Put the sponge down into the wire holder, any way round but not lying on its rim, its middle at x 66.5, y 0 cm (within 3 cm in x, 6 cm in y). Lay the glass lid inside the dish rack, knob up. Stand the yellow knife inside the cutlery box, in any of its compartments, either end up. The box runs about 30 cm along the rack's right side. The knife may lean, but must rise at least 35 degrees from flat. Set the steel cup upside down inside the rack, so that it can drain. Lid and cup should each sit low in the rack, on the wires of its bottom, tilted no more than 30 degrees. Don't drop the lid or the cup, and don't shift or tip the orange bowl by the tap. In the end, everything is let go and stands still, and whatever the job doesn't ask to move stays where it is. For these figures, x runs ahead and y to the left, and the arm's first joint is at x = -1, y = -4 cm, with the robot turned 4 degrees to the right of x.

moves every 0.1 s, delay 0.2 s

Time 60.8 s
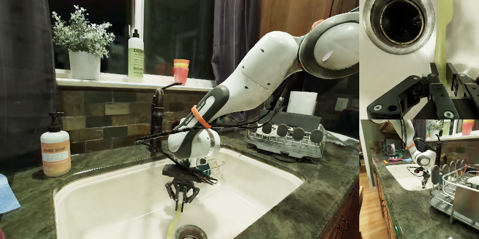C511 R509616400495599485403499523019e578476346

R566419510507491498490
R566421509507490498490
R565422507507490499490
R564423507508489499490
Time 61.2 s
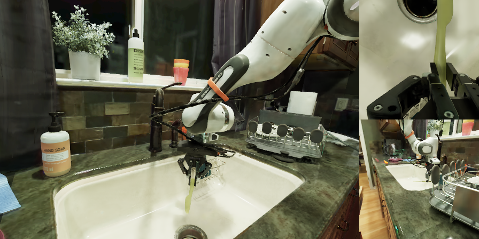C511 R521594410498600494401499516019e586458342

R567424513508490499490
R564426513507490500490
R560428512507489501490
R557431515506489501490
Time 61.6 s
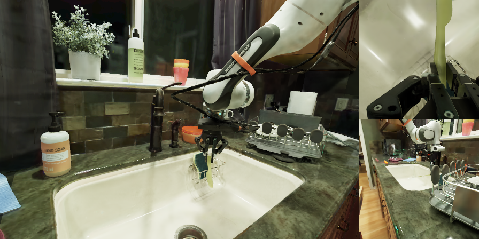C511 R537572419501600504400501508019e599443337

R554434517506489501490
R553437523505489502490
R552440527505489501490
R551444532504489501490
